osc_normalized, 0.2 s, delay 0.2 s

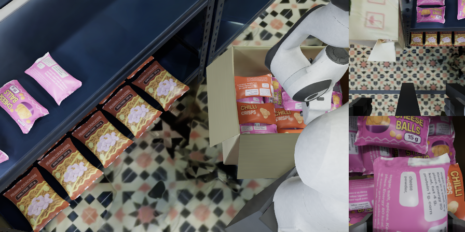R 155 -649 272, -3 3 -100, -65 76 5, 60. L 329 272 868, 0 1 -100, 0 -100 -1, 78. Camera 139 -9 1316, 26 -28 -93, -73 -69 0

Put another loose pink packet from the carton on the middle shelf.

[0.051, 0.014, 0.155, 0.003, -0.007, 0.191, -0.50, 0.000, 0.000, 0.000, 0.000, 0.000, 0.000, -1.00]
